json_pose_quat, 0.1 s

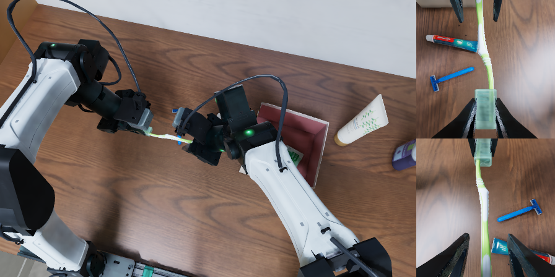R 338 89 141, 3 69 -72, 100 -7 -2, 43. L 338 209 152, -5 -57 -82, -100 8 0, 20. Camera 141 -9 760, 33 8 -94, 24 -97 0
{"right": {"position": [0.338, 0.089, 0.141], "rotation": [0.263, -0.680, -0.631, -0.265], "gripper": 0.043}, "left": {"position": [0.338, 0.209, 0.152], "rotation": [0.222, 0.647, -0.701, 0.203], "gripper": 0.020}}

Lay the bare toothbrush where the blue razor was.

{"right": {"position": [0.337, 0.089, 0.141], "rotation": [0.265, -0.677, -0.634, -0.264], "gripper": 0.036}, "left": {"gripper": 0.014}}
